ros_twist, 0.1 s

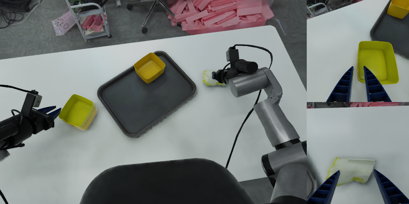R 562 -383 91, 61 -7 -79, -3 -100 6, 74. L 438 343 129, 61 -38 -69, -46 -89 8, 22. Camera 120 -21 904, 38 -4 -93, -9 -100 0

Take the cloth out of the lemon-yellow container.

finished: true
